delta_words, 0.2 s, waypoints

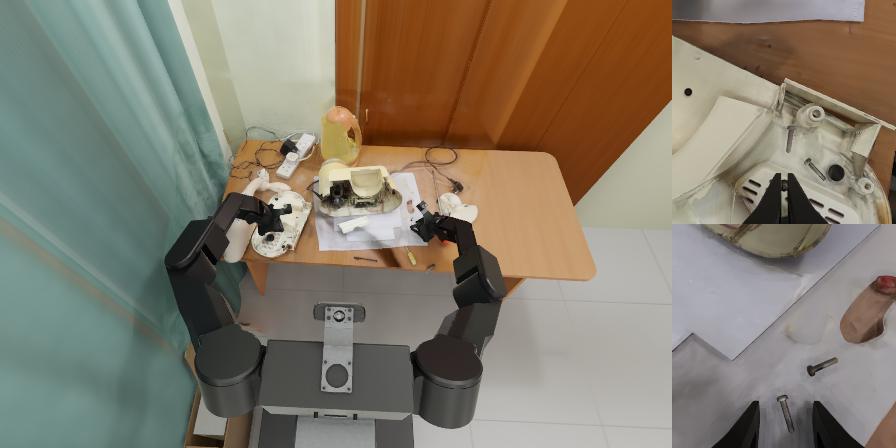R 293 1178 752, -49 70 52, 73 0 68, 29. L -198 1122 702, 46 88 9, 15 2 -99, 3. Camera 1194, 0 84 54, 100 0 0

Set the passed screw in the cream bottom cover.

R left 1 tipaway 0 open 2 L right 11 down 14 near 3 cw 1 close 3
